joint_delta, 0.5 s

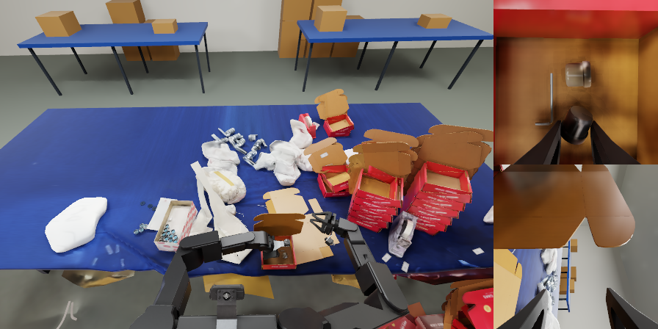R joints -41 63 50 -68 17 -13 -67, 487 -372 200, 41 91 0, -1 0 100, 50. L joints 62 2 -86 74 60 -13 -62, 387 -193 36, 2 -42 -91, -100 -2 -1, 25. Camera -82 -64 1146, 70 1 -71, -1 -100 -2

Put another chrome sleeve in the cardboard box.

R500500500500500500500501 L491506497488498500503482
